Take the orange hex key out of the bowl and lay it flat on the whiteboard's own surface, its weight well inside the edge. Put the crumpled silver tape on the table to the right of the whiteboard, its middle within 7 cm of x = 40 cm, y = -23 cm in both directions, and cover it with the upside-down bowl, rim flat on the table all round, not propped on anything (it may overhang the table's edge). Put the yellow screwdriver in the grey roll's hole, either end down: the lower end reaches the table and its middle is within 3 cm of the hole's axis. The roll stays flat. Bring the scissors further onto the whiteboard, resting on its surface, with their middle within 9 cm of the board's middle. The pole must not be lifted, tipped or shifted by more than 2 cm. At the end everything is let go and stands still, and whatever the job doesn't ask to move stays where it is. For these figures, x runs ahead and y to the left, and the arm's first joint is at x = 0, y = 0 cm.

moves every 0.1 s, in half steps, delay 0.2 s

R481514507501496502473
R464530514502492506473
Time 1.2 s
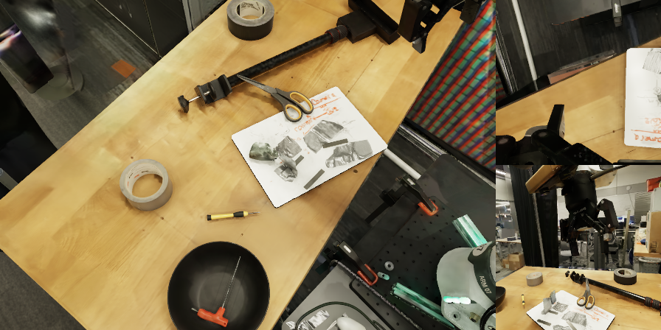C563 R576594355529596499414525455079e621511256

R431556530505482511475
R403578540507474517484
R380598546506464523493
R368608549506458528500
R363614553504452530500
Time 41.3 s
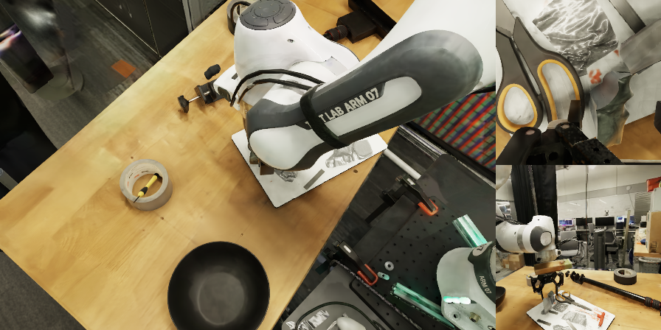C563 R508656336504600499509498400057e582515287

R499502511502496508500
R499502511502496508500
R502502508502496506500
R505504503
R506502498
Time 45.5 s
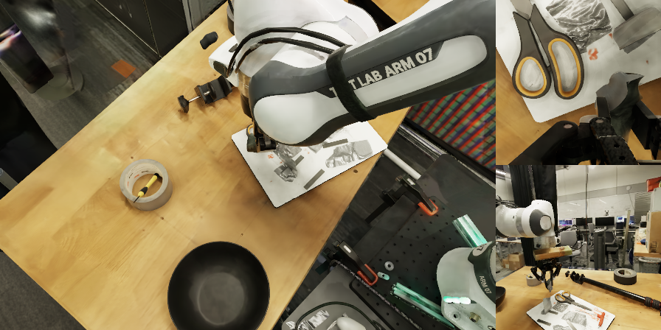C563 R506642336500600498512498401018e591512285

R505502503
R505502503
R502502501
hold
hold
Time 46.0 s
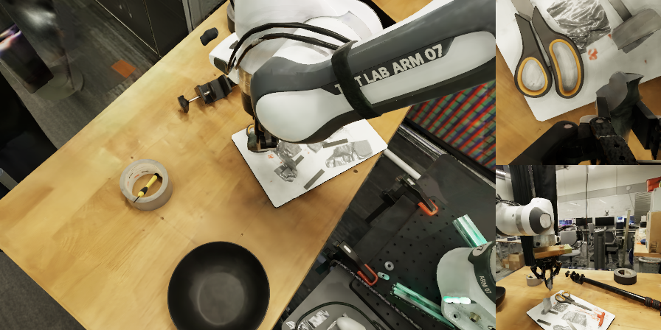C563 R507641336501600499511499401018e592512285

hold
R507482504
R515462508
R550452530501502502490
R582446548501504502490
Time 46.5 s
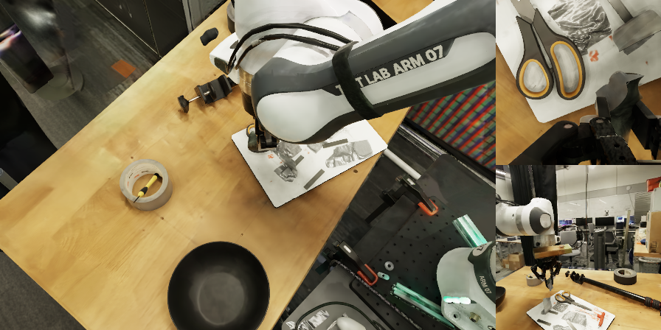C563 R507640337501600499511499401018e593512284

R621462568501506502490
R644480578499506502490
R656498581499504502490
R658510581499502502490
R653516580499502504490
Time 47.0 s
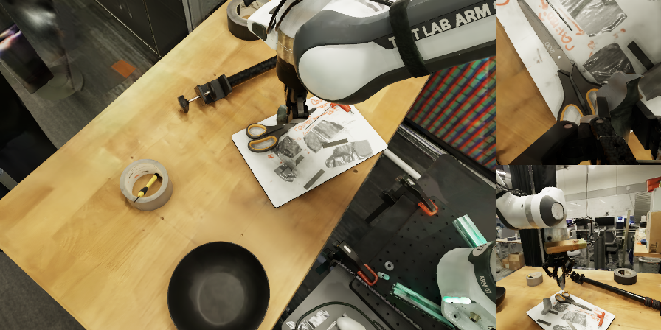C563 R524635349502600501504500400018e603510284

R645518582499502504490
R640518585502502506490
R637520590504502507490
R638522592504502507490
R639524596504502505490
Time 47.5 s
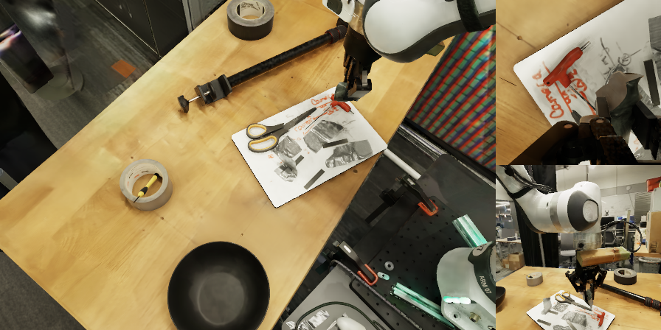C563 R555638365503600498498498400018e611509285

R638532599503502503490
R637538603505502503490
R622554603505502503490
R612566602
R575578583504498501490
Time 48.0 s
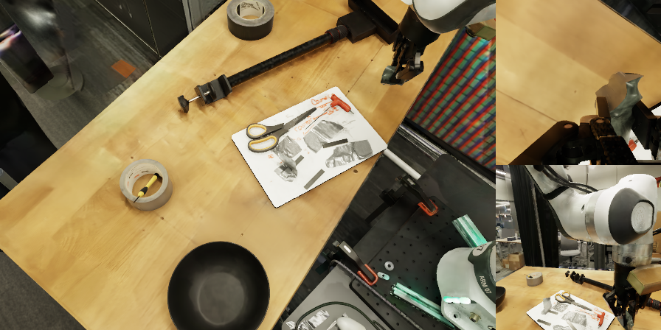C563 R583643380501600498492498400018e612510289

R548584568
R520574548
R504562538503496497490
R497538532504496499490
R494520531504496501490
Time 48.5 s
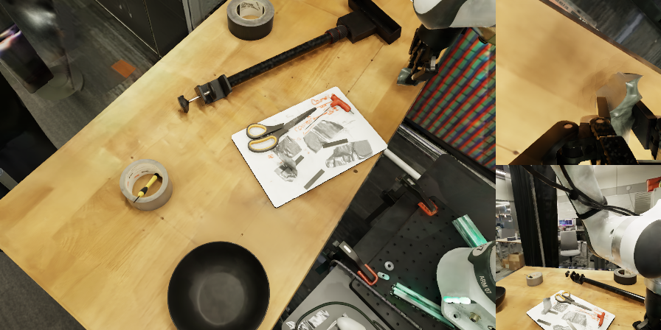C563 R596655388500600498490498401018e603513300

R496508530505494503540
R498502530505494505540
R497500528505496505540
R497502526505496503535
R498504521504496501527
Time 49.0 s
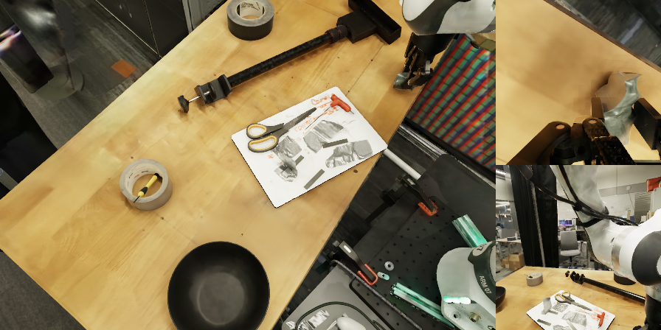C563 R596658389501600497490498401030e599515304

R497506513502496501519
R498504507502498499511
hold
hold
hold
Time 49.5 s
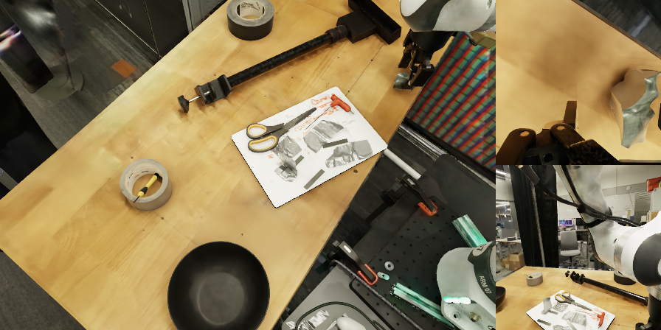C563 R596659392500600499492500400062e599516305

hold
hold
hold
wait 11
R501502496
R501502496
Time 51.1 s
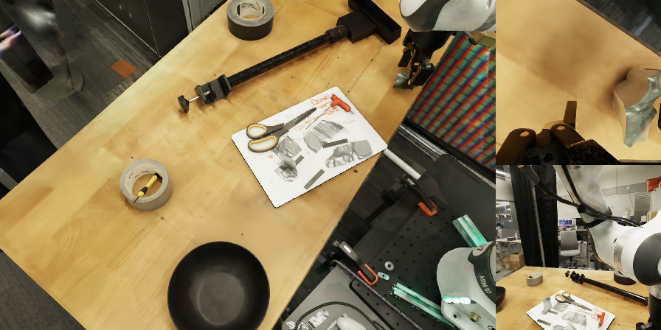C563 R596658393500600500492500400062e599516305

R501502496
R501502496
R500478492
R499456488
R480426466
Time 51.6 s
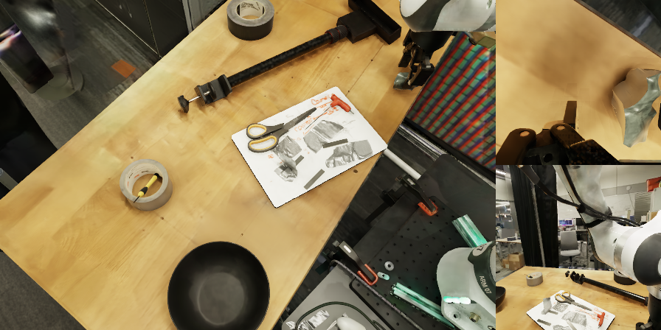C563 R596658393501600500492500400062e599515304

R461406442497502505500
R428410406493504506471
R403422382491506507471
R385446364491508507474
R377462358491508505482
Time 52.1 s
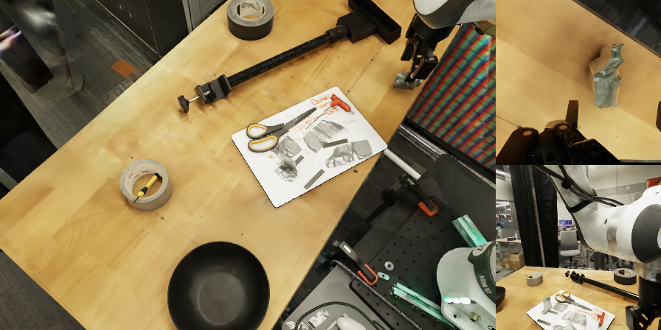C563 R591647387502600500491500400055e607511294

R377476358491510505491
R380480361490510503500
R384482366490510501500
R384484368490512501500
R382484367488512501500
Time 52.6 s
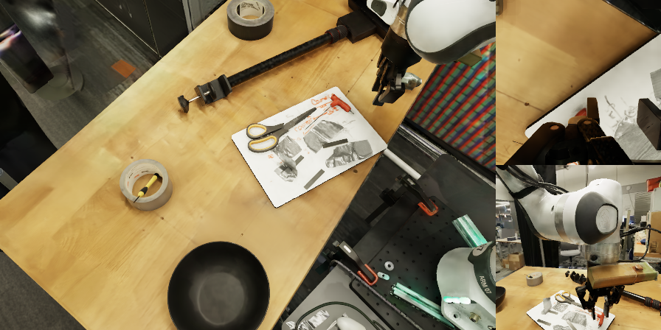C563 R567641362500600496486496401032e617509281

R380484367488512503500
R380484367486512502500
R380484367486514502500
R380486369486514502500
R378486370486512502500
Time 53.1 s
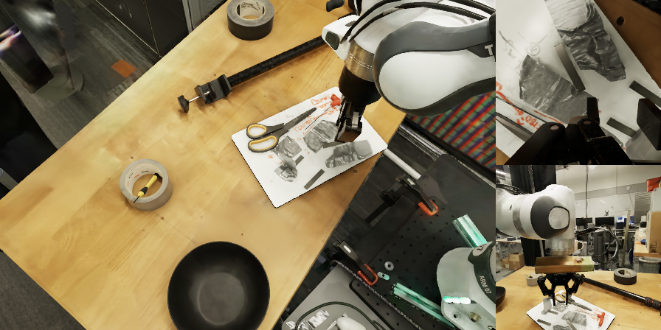C563 R543639338498600492479492402032e618509276

R375486373488512501500
R370486376488512501500
R364490378487512499500
R360496379487512499500
R362506387489510499500
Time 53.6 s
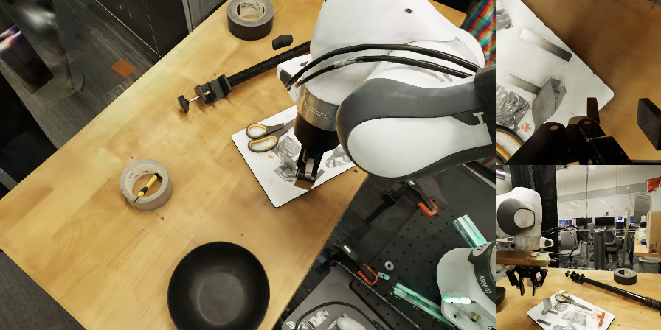C563 R522636313495599488473487405032e615509274

R366514392489508499500
R386526411491508498500
R403534429491506498500
R432530459493504498500
R452522478494504500500
